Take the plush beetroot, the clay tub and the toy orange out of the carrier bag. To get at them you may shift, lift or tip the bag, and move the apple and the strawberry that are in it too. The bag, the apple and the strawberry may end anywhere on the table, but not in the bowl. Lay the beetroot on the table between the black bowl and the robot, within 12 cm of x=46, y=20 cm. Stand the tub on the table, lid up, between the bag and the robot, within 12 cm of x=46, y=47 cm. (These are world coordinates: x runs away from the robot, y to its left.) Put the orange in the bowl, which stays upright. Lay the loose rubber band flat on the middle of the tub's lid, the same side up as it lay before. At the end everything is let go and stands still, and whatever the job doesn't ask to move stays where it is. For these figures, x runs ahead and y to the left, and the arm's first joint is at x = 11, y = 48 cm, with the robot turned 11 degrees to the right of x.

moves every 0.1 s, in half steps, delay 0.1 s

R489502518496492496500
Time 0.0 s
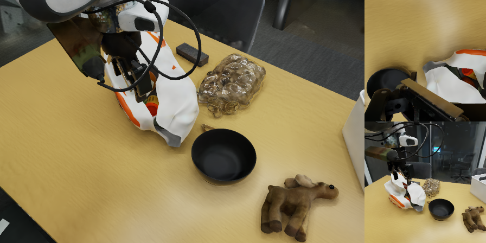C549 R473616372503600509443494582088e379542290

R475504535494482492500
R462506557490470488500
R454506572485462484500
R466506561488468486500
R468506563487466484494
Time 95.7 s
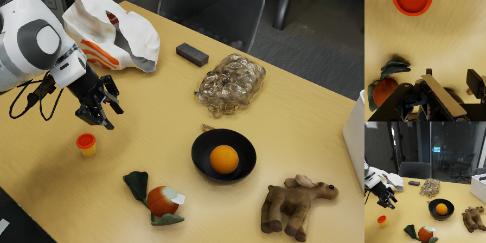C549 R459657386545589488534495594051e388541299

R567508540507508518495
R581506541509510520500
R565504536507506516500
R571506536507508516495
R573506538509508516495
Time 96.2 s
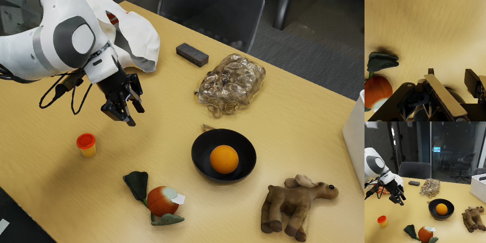C549 R473658389537592487541496591045e395541308

R583506541509510518500
R595506543511512518495
R602506545509512518495
R604508545509512518500
R575506539506506514500
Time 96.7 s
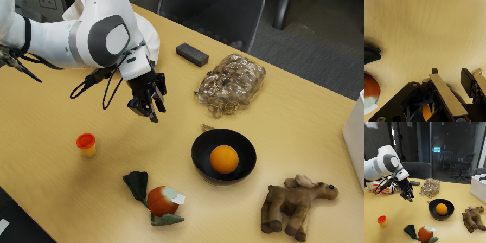C549 R489659393528595488550496587036e403544317

R573504538506506514494
R575502537507508516494
R585498537507510518500
R597498537507512518500
R601500539507512518500
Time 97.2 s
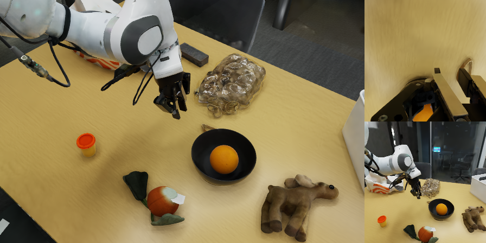C549 R503661396520597490556497582030e412549326

R591502539507510516500
R581502539506508514493
R567500540506506512493
R555498536506504512495
R543494533506502510500
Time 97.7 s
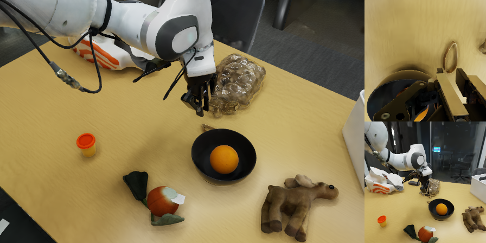C549 R516662399514599490562499578023e420555333

R531492529506500510500
R525490527506500508500
R521490525504500508500
R519490523504500508500
R519490523506498508500
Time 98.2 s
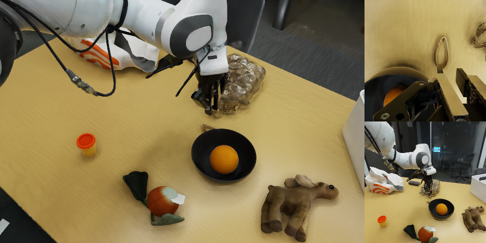C549 R522663401511599490565500576023e425559337

R521490523506498508500
R519490521506498508500
R513490522506498506500
R507490522506498506500
R501490520506496506500
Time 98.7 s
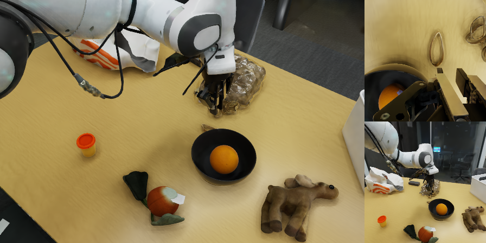C549 R526663401510599491566501575023e427562338

R499490520506496506500
R499488518506496504500
R499488518506496504500
R498490514504498504500
R500492508
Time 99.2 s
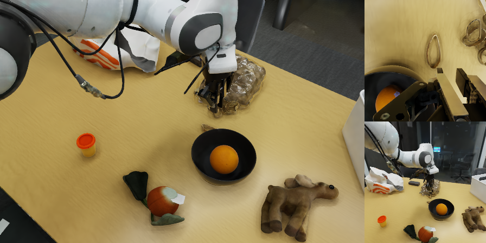C549 R525662403508599493565500576023e428562339

R502498504
hold
hold
hold
hold
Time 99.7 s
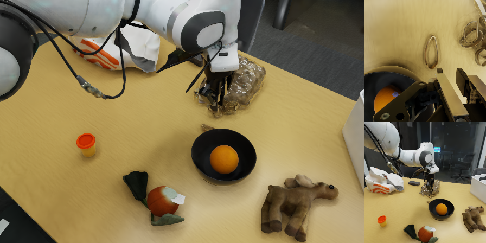C549 R526662404507600493565500576023e428563339

hold
hold
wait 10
R494516498498494496500
R490534496494488490500
R486558494489482484500
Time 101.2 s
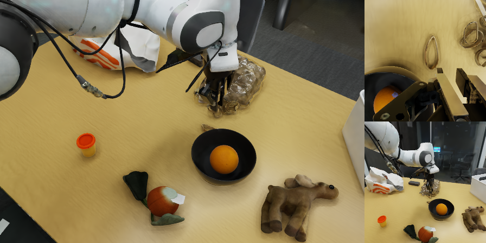C549 R525662404508599493564500577023e428563340

R484576491485476478500
R486578488485474478500
R492572488487476480500
R498558488491484484500
R506548488494490488500
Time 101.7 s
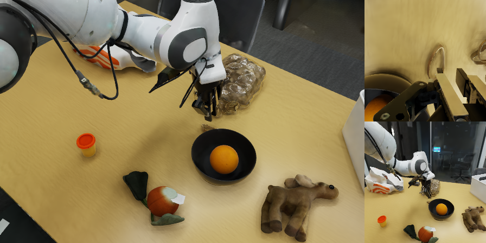C549 R522674404517598488554501584023e426563342

R508530490496496490500
R510526492498498492500
R512526494498498492500
R510526494498498494500
R510524496498498494500
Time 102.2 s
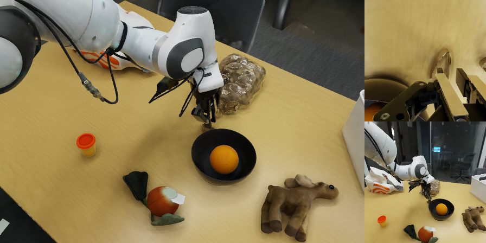C549 R523680403519597487552501585023e426565343

R510524498500498494500
R510524498500498494500
R510526496500498494500
R510526496500498494500
R510522496500498494500
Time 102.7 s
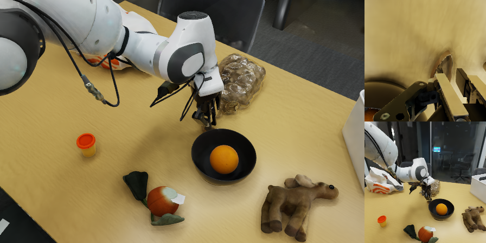C549 R523682402519597487552501585023e427566344

R510520498500498494500
R510520498500498494500
R510520498500498494500
R510520498500498494500
R510520498500498494500
R510520496
R510518496
R504506498
R500494500
R500490502
R498484502
R502486504
R506486504
R508494502
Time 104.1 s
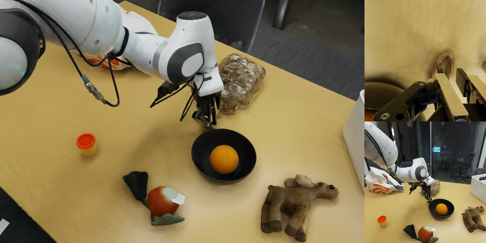C549 R523682403520597487552500586024e427566344

R510500502
R510504500
R510510500
R512516500
R512520500
R510516500
R510510502
R508504502
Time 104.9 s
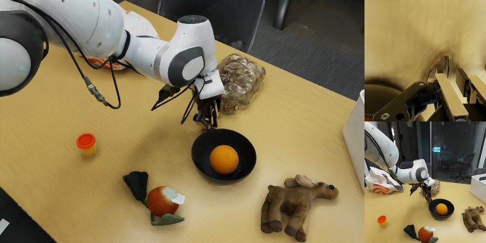C549 R524685402521597487552500586024e428567345

R508500502
R508498502
R508498502
R508498502
R506500502
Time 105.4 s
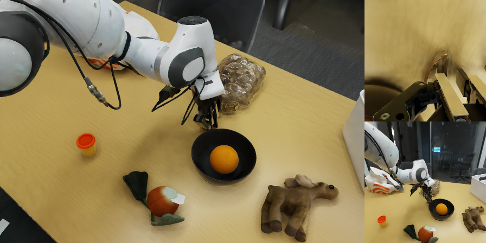C549 R525685402521597487551500586024e428567345

hold
hold
hold
hold
hold
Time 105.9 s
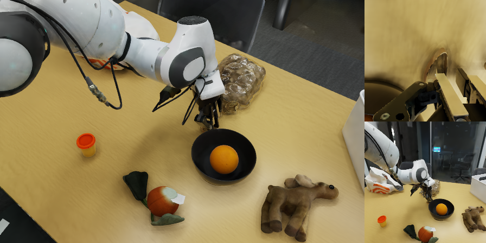C549 R525685402522597487551500586024e428567345

hold
hold
hold
hold
R498498498500500500477
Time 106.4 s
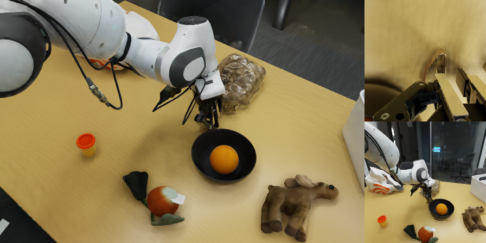C549 R525685403522597487551500586024e428567345

R498498498500500500477
R498500498500500500480
R498500498500500500490
hold
hold
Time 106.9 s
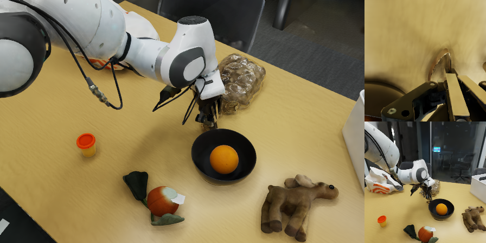C549 R525685403522597487552500586002e428567345

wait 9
R494480502
R488458504
R482420507
R474384505
R464356499
R456342493
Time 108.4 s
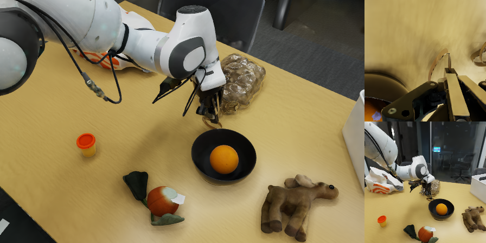C549 R525673405523596488551498586002e425563342

R433374482496494504498
R413412473496488504498
R397450465496484504498
R383480458496480504498
R376494456498480504498
